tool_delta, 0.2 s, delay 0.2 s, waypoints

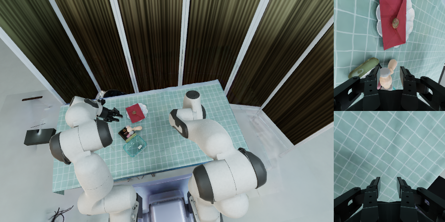R 121 1016 538, 0 100 -1, 72 -1 -70, 30. L -360 1071 632, 63 77 10, 72 -63 30, 37. Camera 1216, -1 84 54, 100 1 0

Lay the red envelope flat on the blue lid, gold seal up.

R500500500500500500501 L523491552470494520505
